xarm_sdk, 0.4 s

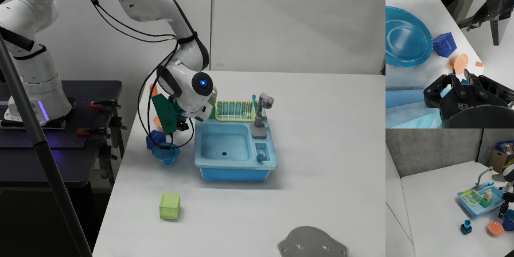R 437 35 94, -32 57 -76, -37 66 65, 33. Camera 536 -1041 846, -2 81 -59, 100 2 0
arm.set_servo_cartesian([436.6, 35.5, 93.9, 139.4, 0.0, -150.5])
arm.set_gripper_position(315)

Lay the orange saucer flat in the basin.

arm.set_servo_cartesian([428.0, 47.4, 69.5, 139.9, -0.1, -150.5])
arm.set_gripper_position(322)
